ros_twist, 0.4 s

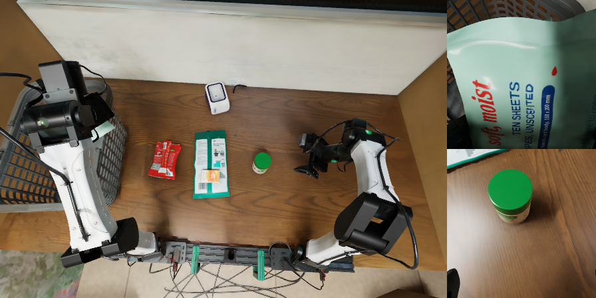R 335 -235 165, 16 62 -76, 97 -24 0, 97. L 314 400 402, 44 48 -76, 71 -70 -4, 71. Camera 26 36 908, 40 0 -92, 6 -100 2

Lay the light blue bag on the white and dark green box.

right_twist: {linear: {x: 0.000, y: 0.000, z: 0.000}, angular: {x: 0.00, y: 0.00, z: 0.00}}
right_gripper: {position: 0.097}
left_twist: {linear: {x: 0.038, y: -0.132, z: -0.024}, angular: {x: -0.28, y: -0.20, z: 0.15}}
left_gripper: {position: 0.066}
